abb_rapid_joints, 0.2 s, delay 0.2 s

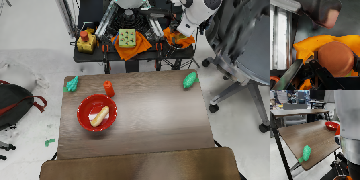R joints 31 16 12 -151 15 142 15, 190 244 52, -44 -11 -89, -25 97 1, 57. Camera 915 12 816, -45 1 -89, 1 100 1
MoveAbsJ [31.2,16.0,12.3,-150.7,15.1,141.6,15.0], vmax, fine, tool0;
g_MoveTo 56.6;

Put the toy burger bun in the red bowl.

MoveAbsJ [22.7,6.7,3.5,-147.0,2.7,128.8,5.0], vmax, fine, tool0;
g_MoveTo 16.8;
